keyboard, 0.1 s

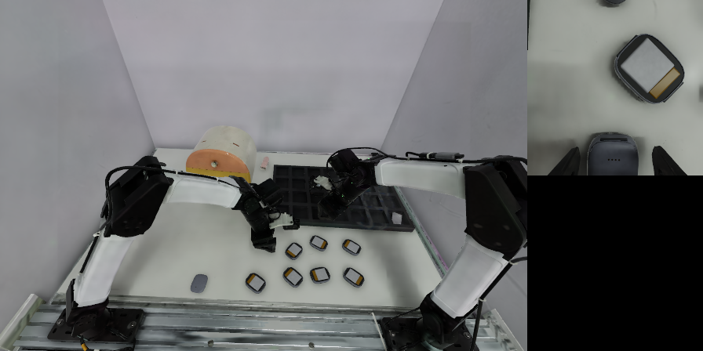R 222 581 497, -23 94 24, -73 0 -68, 67. L 34 646 423, 36 93 -1, 3 -2 -100, 63. Camera 672, 1 66 75, 100 -2 0

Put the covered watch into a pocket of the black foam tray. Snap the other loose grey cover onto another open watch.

R> x1 L> r7 z2
